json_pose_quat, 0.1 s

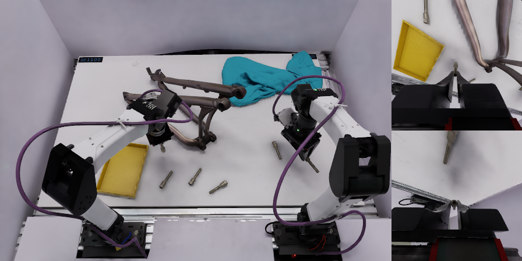R 231 -321 96, -8 -5 -100, 58 -81 0, 18. L 280 159 118, 39 16 -91, 41 -91 2, 10. Camera -176 24 953, 51 1 -86, 0 -100 -2
{"right": {"position": [0.231, -0.321, 0.096], "rotation": [0.012, 0.951, 0.304, -0.047], "gripper": 0.018}, "left": {"position": [0.280, 0.159, 0.118], "rotation": [0.036, -0.954, -0.208, -0.213], "gripper": 0.010}}

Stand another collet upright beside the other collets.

{"right": {"rotation": [0.012, 0.951, 0.305, -0.048], "gripper": 0.000}, "left": {"position": [0.234, 0.147, 0.134], "rotation": [0.033, -0.962, -0.175, -0.205], "gripper": 0.007}}
